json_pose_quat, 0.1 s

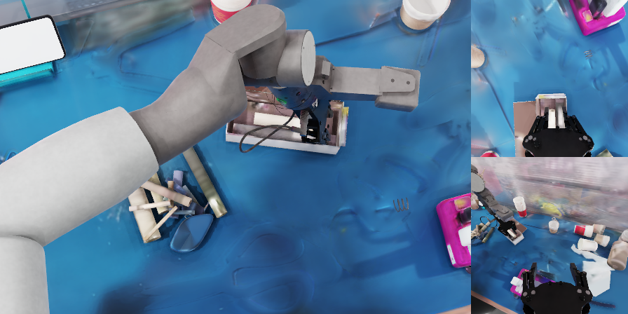R 265 -438 262, 76 32 -57, 38 -93 -1, 70. L 407 -139 62, -11 -33 -94, -95 30 0, 27. Camera 164 36 973, 23 -4 -97, -18 -98 0
{"right": {"position": [0.265, -0.438, 0.262], "rotation": [0.092, -0.869, -0.170, -0.456], "gripper": 0.070}, "left": {"position": [0.407, -0.139, 0.062], "rotation": [0.142, 0.581, -0.795, 0.102], "gripper": 0.027}}

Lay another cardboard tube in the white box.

{"left": {"position": [0.407, -0.138, 0.074], "rotation": [0.142, 0.582, -0.794, 0.102], "gripper": 0.026}}
